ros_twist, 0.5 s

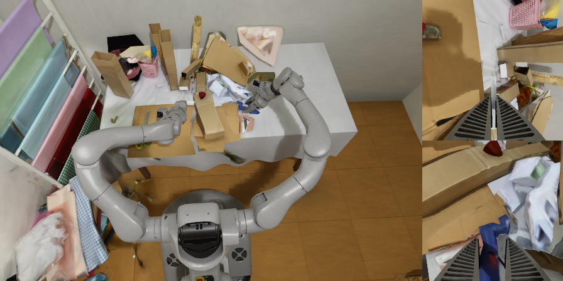R 614 -273 73, 23 41 -88, 92 -40 5, 46. L 636 52 109, 78 -15 -61, 60 -10 79, 7. Camera -147 -30 1165, 47 -3 -88, -8 -100 -1

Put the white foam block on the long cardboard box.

right_twist: {linear: {x: 0.000, y: 0.000, z: 0.000}, angular: {x: 0.00, y: 0.00, z: 0.00}}
right_gripper: {position: 0.009}
left_twist: {linear: {x: -0.077, y: -0.123, z: 0.003}, angular: {x: -0.11, y: -0.39, z: -0.26}}
left_gripper: {position: 0.002}
